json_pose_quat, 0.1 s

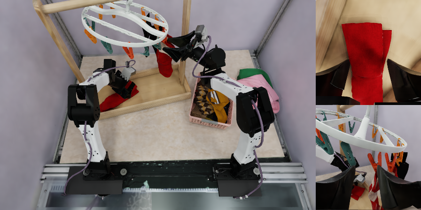R 443 -2 383, 33 85 41, 93 -37 3, 50. L 442 248 32, 34 -37 -87, -70 -71 2, 86. Camera -158 16 955, 48 4 -88, 0 -100 -4
{"right": {"position": [0.443, -0.002, 0.383], "rotation": [0.463, -0.442, -0.316, -0.701], "gripper": 0.050}, "left": {"position": [0.442, 0.248, 0.032], "rotation": [0.109, 0.894, -0.365, 0.234], "gripper": 0.086}}

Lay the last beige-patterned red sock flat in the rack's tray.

{"right": {"position": [0.444, -0.004, 0.386], "rotation": [0.458, -0.438, -0.313, -0.707]}, "left": {"position": [0.439, 0.236, 0.091], "rotation": [0.139, 0.862, -0.344, 0.344], "gripper": 0.087}}
